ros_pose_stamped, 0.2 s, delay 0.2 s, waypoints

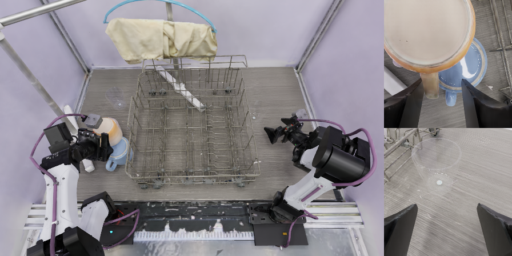R 345 -354 77, 87 47 -15, 47 -88 2, 88. L 226 336 124, 69 -21 -70, -26 -97 4, 54. Camera -112 -6 856, 50 1 -87, -1 -100 -1
right_pose: {position: {x: 0.3454, y: -0.3537, z: 0.0772}, orientation: {x: -0.732, y: -0.192, z: -0.636, w: 0.152}}
right_gripper: {position: 0.0875}
left_pose: {position: {x: 0.2256, y: 0.3355, z: 0.1241}, orientation: {x: 0.914, y: -0.113, z: 0.384, w: 0.067}}
left_gripper: {position: 0.0543}

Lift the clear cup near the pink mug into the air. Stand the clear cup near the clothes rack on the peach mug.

right_pose: {position: {x: 0.3457, y: -0.3543, z: 0.0774}, orientation: {x: -0.730, y: -0.196, z: -0.637, w: 0.153}}
right_gripper: {position: 0.0886}
left_pose: {position: {x: 0.2037, y: 0.3420, z: 0.1870}, orientation: {x: 0.907, y: -0.105, z: 0.403, w: 0.063}}
left_gripper: {position: 0.0886}
